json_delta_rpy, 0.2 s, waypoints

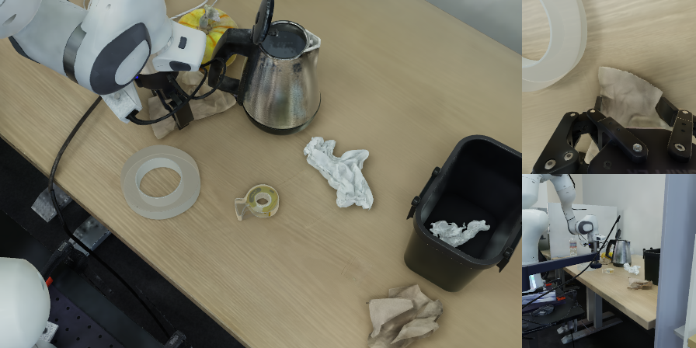R 482 140 8, 7 -2 -100, 28 96 0, 81. Camera 67 -395 965, 38 30 -88, 62 -78 0

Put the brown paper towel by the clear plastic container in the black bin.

{"arm": {"position": {"x": -0.1, "y": 0.0, "z": 4.0}, "rotation": {"roll": 0.3, "pitch": 0.1, "yaw": 0.0}, "grip": 0.46}}
